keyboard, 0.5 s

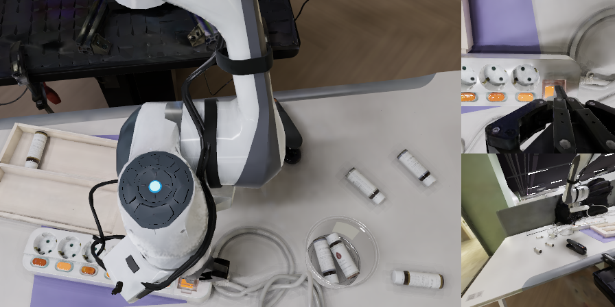R -63 728 153, 2 100 -2, 99 -2 -17, 0. Camera 788, 0 89 45, 100 0 0

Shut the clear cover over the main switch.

> a1 f8 s3
